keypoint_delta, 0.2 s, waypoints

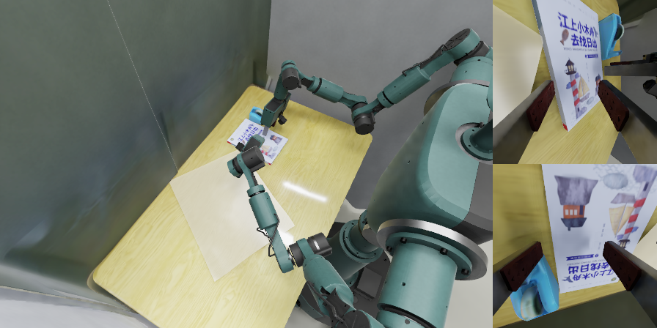R 90 922 721, -18 97 -16, -50 -23 -83, 63. L 25 912 608, 23 69 69, 52 -68 51, 45. Camera 967, 0 86 51, 100 0 0

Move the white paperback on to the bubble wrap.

R500504500498499497502501504 L498503503504502498506502496
